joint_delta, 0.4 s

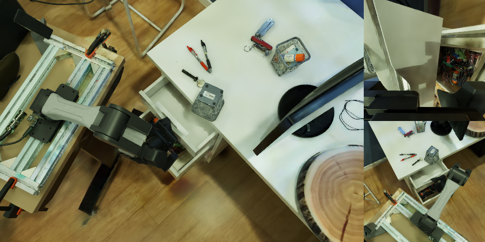R joints 3 157 53 44 -51 38, 304 166 -103, 27 79 -55, -20 -51 -84, 74. Camera 508 -100 1031, -12 26 -96, 90 43 0

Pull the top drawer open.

R372438452307538294499
